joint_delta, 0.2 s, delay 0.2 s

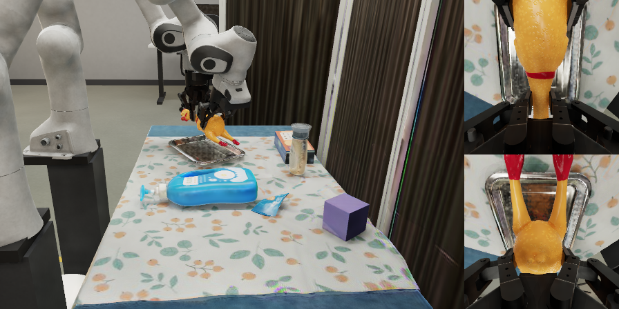R joints 25 30 15 -110 34 139 28, 449 209 114, -24 43 -87, -88 -48 1, 55. L joints 8 -4 -1 -156 -1 152 25, 400 302 117, 0 -1 -100, -87 -48 0, 23. Camera 401 -998 463, 9 93 -35, 100 -9 2

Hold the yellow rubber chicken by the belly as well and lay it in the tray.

R516539493506488540501460 L499571501494441585555477
